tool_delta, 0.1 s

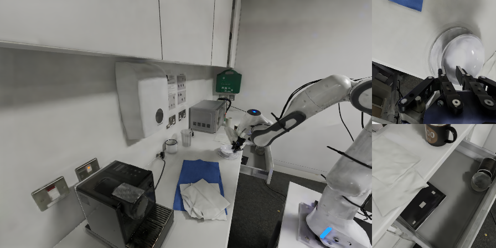R 341 529 861, -10 92 37, -10 -38 92, 26. Camera 606, 0 36 93, 100 0 0

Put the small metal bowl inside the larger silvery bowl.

R461507483504497505501
